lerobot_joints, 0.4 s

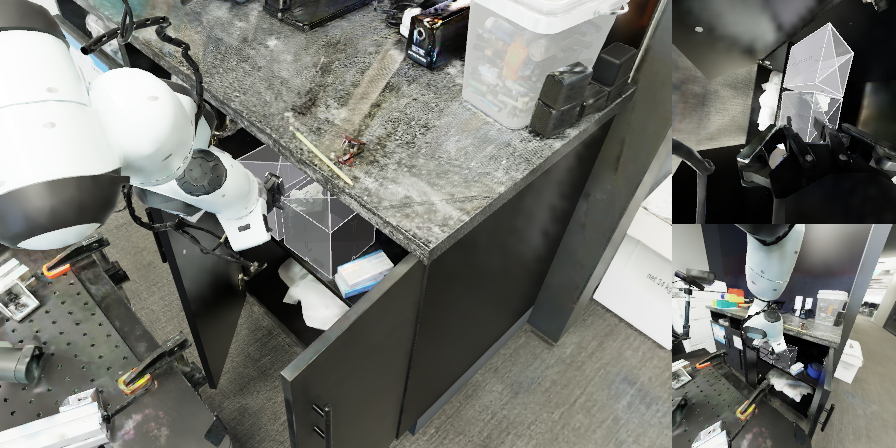R joints -30 72 41 -109 31 202 15, 654 93 206, 48 31 -82, 79 25 55, 44. Camera 261 -601 1028, 43 53 -73, 78 -62 0
{"j1.pos": -30.0, "j2.pos": 71.6, "j3.pos": 40.7, "j4.pos": -108.5, "j5.pos": 31.5, "j6.pos": 201.7, "j7.pos": 15.3, "grip.pos": 50}

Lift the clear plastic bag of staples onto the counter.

{"j1.pos": -29.9, "j2.pos": 76.0, "j3.pos": 41.3, "j4.pos": -103.1, "j5.pos": 29.7, "j6.pos": 201.9, "j7.pos": 16.3, "grip.pos": 50}
